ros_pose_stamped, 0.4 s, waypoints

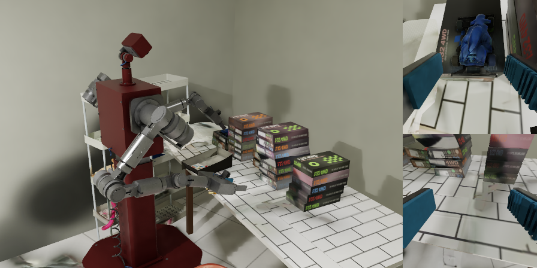R 288 -385 135, 94 1 -35, 1 -100 1, 74. L 671 205 162, 69 7 -72, -7 -98 -17, 65. Camera -668 -1443 879, 55 76 -34, 81 -59 0
right_pose: {position: {x: 0.2884, y: -0.3849, z: 0.1348}, orientation: {x: -0.822, y: -0.008, z: -0.569, w: 0.002}}
right_gripper: {position: 0.0740}
left_pose: {position: {x: 0.6707, y: 0.2046, z: 0.1623}, orientation: {x: -0.924, y: 0.064, z: -0.371, w: 0.066}}
left_gripper: {position: 0.0649}

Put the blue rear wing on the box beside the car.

right_pose: {position: {x: 0.2883, y: -0.3828, z: 0.1334}, orientation: {x: -0.823, y: -0.008, z: -0.569, w: 0.001}}
left_pose: {position: {x: 0.5589, y: 0.0949, z: 0.1314}, orientation: {x: -0.915, y: 0.065, z: -0.395, w: 0.054}}
left_gripper: {position: 0.0645}
